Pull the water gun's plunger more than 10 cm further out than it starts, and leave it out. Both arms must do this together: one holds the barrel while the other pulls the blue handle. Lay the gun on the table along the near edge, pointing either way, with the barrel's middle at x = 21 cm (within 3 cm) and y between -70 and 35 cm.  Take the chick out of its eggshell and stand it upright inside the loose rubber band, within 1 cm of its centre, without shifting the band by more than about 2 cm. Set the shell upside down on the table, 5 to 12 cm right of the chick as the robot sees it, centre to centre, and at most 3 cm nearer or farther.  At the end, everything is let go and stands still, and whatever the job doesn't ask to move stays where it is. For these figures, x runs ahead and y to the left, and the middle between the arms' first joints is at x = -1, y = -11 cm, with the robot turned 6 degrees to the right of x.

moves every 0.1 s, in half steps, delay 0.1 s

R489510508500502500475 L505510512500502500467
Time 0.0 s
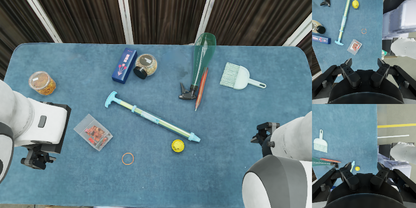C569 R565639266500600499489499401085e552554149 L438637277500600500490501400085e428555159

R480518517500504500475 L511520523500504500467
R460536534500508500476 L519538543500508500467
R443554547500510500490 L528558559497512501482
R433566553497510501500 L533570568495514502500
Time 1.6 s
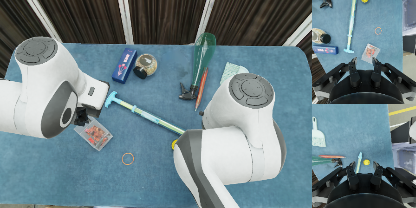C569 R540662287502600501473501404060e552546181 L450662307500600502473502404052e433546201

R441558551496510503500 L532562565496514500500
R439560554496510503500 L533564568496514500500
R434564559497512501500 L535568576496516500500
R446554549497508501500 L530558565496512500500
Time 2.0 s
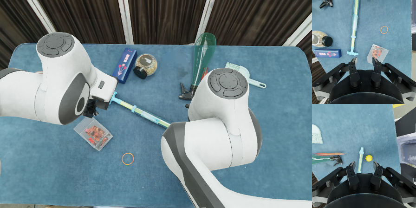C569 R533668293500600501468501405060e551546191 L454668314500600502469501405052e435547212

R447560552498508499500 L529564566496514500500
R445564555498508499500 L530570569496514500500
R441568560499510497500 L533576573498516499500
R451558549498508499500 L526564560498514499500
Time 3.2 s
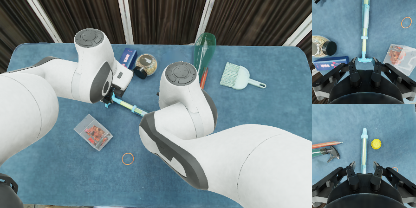C569 R515687308499600500457499410060e550555220 L462689333501600500458500409052e440559239

R494532517 L504524513499508502500
R495532515 L505524512499508502500
R495534515499502497500 L505524512500506500500
R493530514 L505524512500506500500
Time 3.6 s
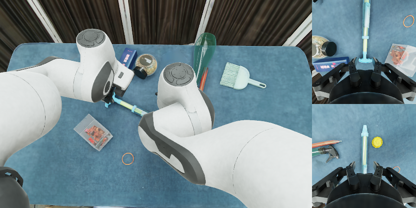C569 R514690309499600500456499410060e549556222 L462691334500600500457500410052e441560241

R495526513 L504522509499506502500
R496520512 L504518509499506502500
R499516511 L503516508
R500514509 L503514508
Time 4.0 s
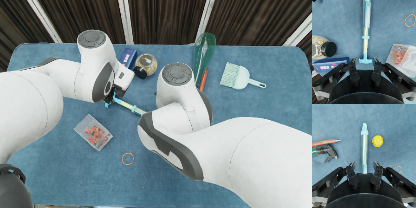C569 R513692309499600499455499411060e549557224 L463692335501600500457500410052e441561242

R498514508 L504514506
R499512506 L504514506
R498508504 L502512505
L500508504
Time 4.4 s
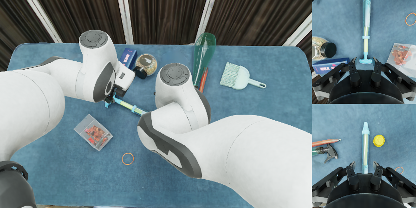C569 R513693310500600499455499411060e549558226 L463693335500600500455500411052e441561242

L499502502
R501494498
R501494498 L498494499
R501496498 L498494499
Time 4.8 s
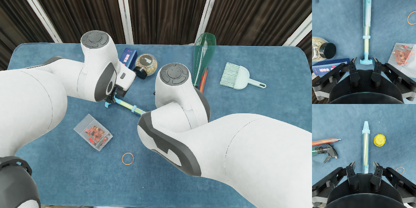C569 R513694311500600499455499411060e549559227 L463694336500600500454500411052e442562244

R502496496 L499496497
R502496496 L497496496
R502496496 L497496496
R502496496 L497496496
R502496496 L497496496
R502496496 L497496496
R502496496 L497496496
R502496496 L497496496
R502496496 L497496496
R502496496 L498496495
R502498496 L498498495
R502498496 L498500495
R503500495 L498500495
R503500495 L498502495
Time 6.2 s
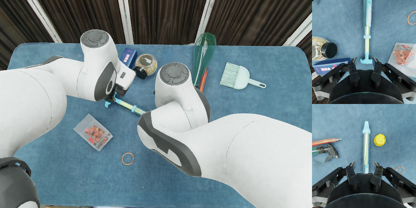C569 R513694311500600500455500411060e549558226 L463693336500600500454500411052e441562243

R503500495 L498500495
R502500496 L497500496
hold
hold
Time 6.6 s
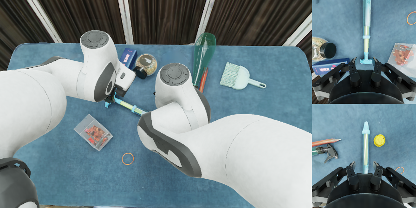C569 R513694311500600500455500411060e549558226 L463694336500600500455500411052e441562243

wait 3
R497510496 L498508495
R496518494 L496518491
R494540490 L491538487500498500500
R489562490502498501500 L487558487
R487574495 L490570493
